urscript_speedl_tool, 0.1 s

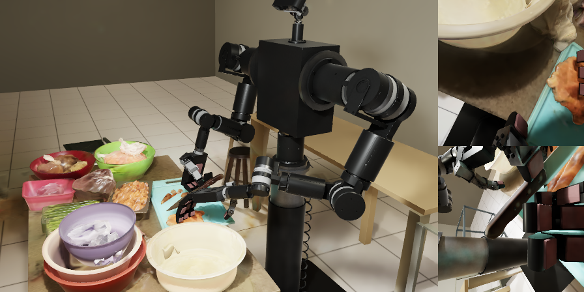R -66 817 1679, -29 44 -85, 45 84 28, 0, tips -18 94 159, -26 127 155, -16 94 83, -13 113 60. L -11 859 1487, 20 61 77, 86 -48 15, 117, tips -35 -91 164, 57 -215 209, 53 -241 183, 46 -262 153. Base. Camera 926, 0 34 94, 100 0 0

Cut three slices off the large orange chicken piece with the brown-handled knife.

speedl(in_tool([-0.042, 0.029, 0.049, 0.02, 0.05, 0.00]), a=5) # right
rq_move(255) # right
set_thumb([0.000, 0.000, 0.000]) # right
set_index([0.000, 0.000, 0.000]) # right
set_middle([0.000, 0.000, 0.000]) # right
set_ring([0.000, 0.000, 0.000]) # right
speedl(in_tool([0.000, 0.000, 0.000, 0.00, 0.00, 0.00]), a=5) # left
rq_move(10) # left
set_thumb([0.000, 0.000, 0.000]) # left
set_index([0.000, 0.000, 0.000]) # left
set_middle([0.000, 0.000, 0.000]) # left
set_ring([0.000, 0.000, 0.000]) # left
set_base([0.000, 0.000, 0.00])
